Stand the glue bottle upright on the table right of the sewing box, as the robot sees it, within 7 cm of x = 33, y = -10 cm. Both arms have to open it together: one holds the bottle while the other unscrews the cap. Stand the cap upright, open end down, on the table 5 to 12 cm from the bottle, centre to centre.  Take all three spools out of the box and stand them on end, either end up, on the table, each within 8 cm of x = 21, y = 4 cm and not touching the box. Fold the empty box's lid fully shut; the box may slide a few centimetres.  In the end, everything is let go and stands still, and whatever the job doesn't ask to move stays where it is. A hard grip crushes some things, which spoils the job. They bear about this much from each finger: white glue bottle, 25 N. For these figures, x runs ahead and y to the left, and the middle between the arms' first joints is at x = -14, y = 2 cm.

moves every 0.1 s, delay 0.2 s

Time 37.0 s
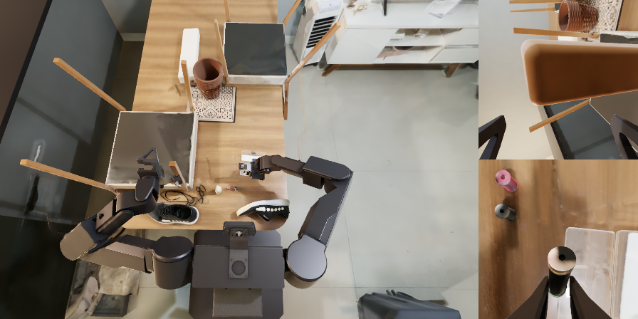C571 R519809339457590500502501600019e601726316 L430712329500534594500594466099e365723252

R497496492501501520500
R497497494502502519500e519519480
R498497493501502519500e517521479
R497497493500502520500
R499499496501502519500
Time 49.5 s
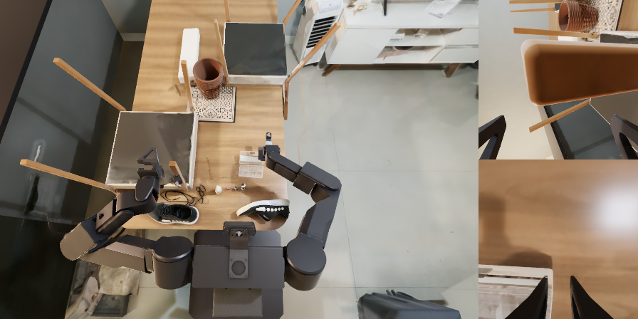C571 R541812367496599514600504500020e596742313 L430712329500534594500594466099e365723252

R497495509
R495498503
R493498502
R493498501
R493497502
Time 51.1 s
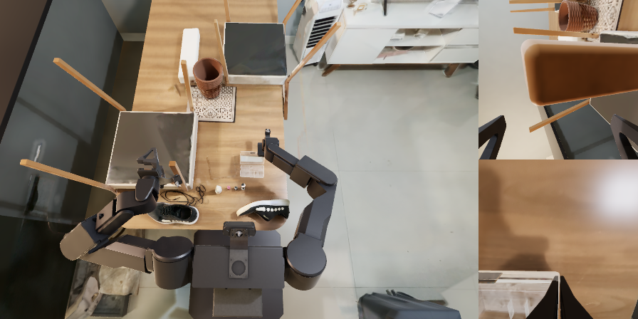C571 R540811369496600506600504498001e592739317 L430712329500534594500594466099e365723252

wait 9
R500499498504500500499
R500498497508500500499
R500495493512499500499
R505498489515499500499
R507499486516500501499
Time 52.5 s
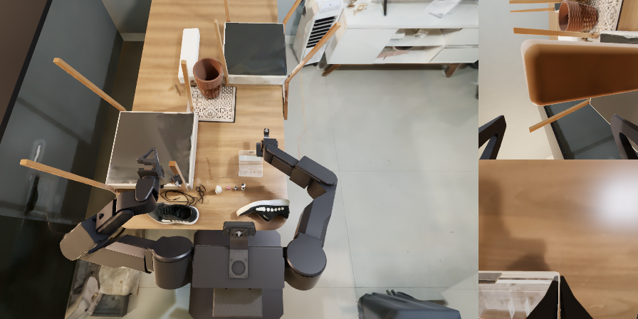C571 R537808370496599517600504500001e594741315 L430712329500534594500594466099e365723252

R505498485517500501499
R502497486517499501499
R502498486516499501499
R504499486517500501499
R505499486517500501499
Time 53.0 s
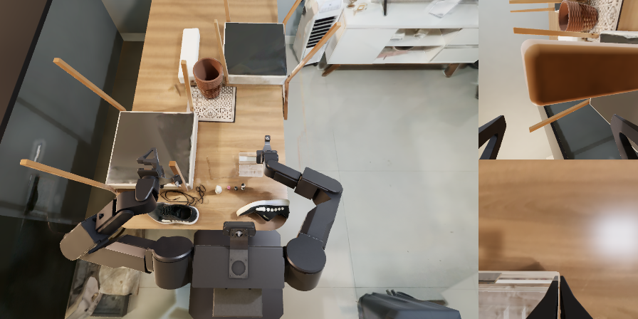C571 R538806366496588546600504501001e600748307 L430712329500534594500594466099e365723252

R505501484516500501499
R506501486516500501499
R506502486516500501499
R507502486516501501499e508527469
R508503486516501501499e507527467
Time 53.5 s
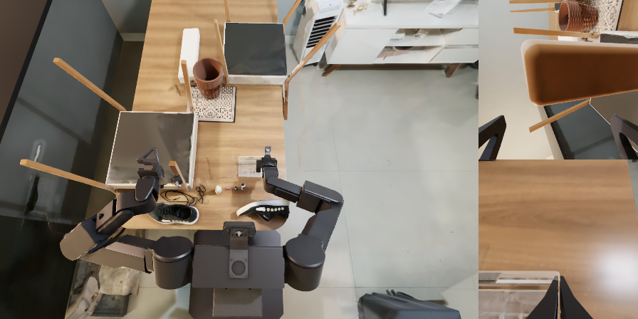C571 R537805361494569572600505504001e603758297 L430712329500534594500594466099e365723252

R508506486516501501499
R508505488514501500499
R509505490511502499499
R508504493506501499499
R507505496
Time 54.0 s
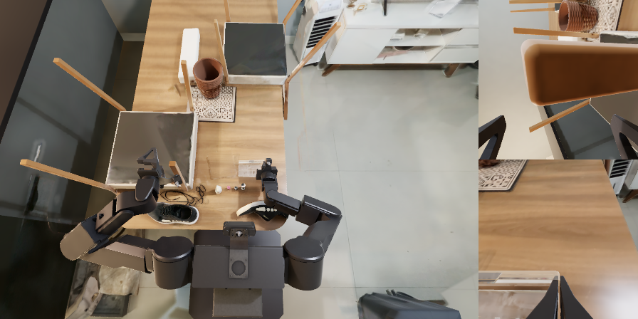C571 R538805357494546589600505505001e604768287 L430712329500534594500594466099e365723252

R506503498500501499514
R507503498500502499509
R506502498500501499507
R506502498
R506501499
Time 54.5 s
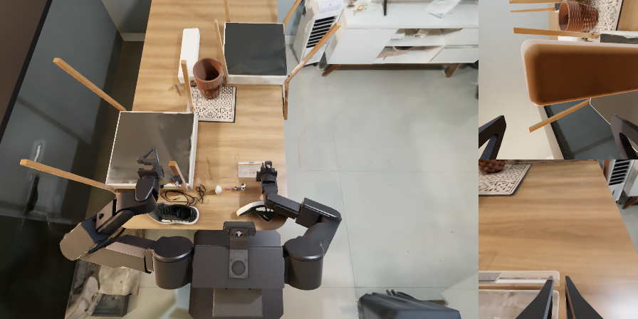C571 R538806356493545589600505505011e604770284 L430712329500534594500594466099e365723252

R506501500
R504495493499501499500
R502490485498500499500
R492479488492499499500
R482473495487498497500
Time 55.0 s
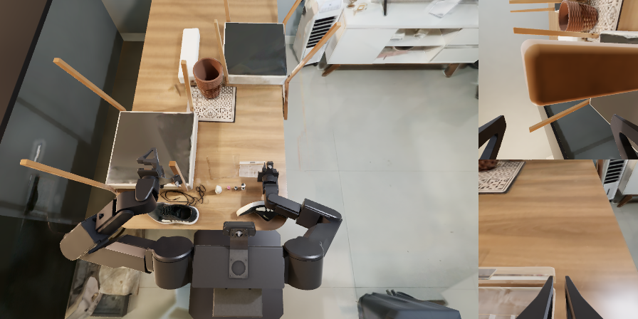C571 R541805354497546589600503502011e604768286 L430712329500534594500594466099e365723252

R473463520494497498500
R470466533498497500500e476480541
R470491529497498501500e474498523
R479506529
R491512516497501499500
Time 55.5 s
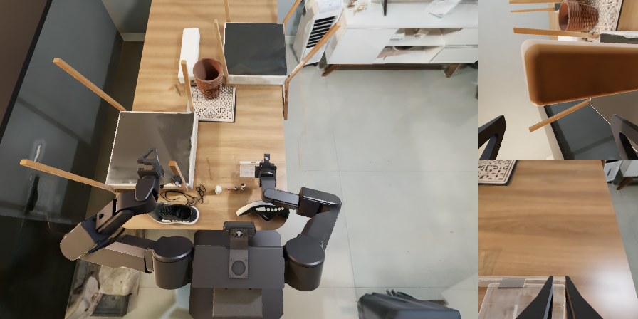C571 R533797358497561579600500503011e601760298 L430712329500534594500594466099e365723252

R496515500493501499500
R495513486490499500500
R494512480487499501500e498500501
R494511479487498500500e498500501
R494507483489498500500
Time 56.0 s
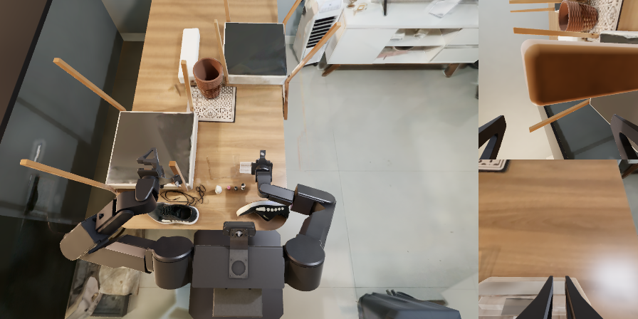C571 R533805357500572570600499501011e597762300 L430712329500534594500594466099e365723252

R494511483488499500500
R494513484487499500500
R495515486485498500500
R497514491484499500500e496499504
R498511499491499499500e495502502
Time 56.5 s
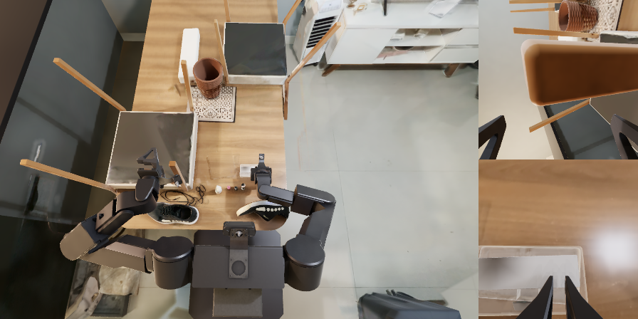C571 R532812347499587550600500502011e597762300 L430712329500534594500594466099e365723252

R498508506497501500500
R495508503
R493510499
R492509496
R492507496
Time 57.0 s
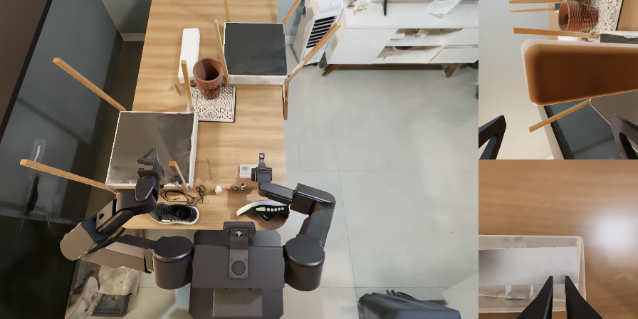C571 R533816347500590543600499502011e597762300 L430712329500534594500594466099e365723252

R493500497
R493493498
R486476495497495500507
R479462491496491499507
R468449493496485499518
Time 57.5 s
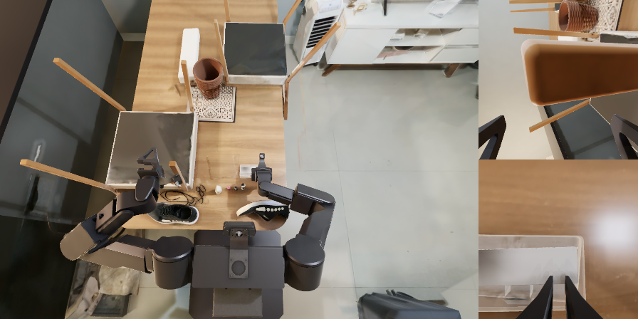C571 R533816345501593537600499501013e596759302 L430712329500534594500594466099e365723252

R462446493495482498515e481456539
R454453488494480498519
R449459484493479498511
R453472483493482498510
R457481486496486498505e461469526
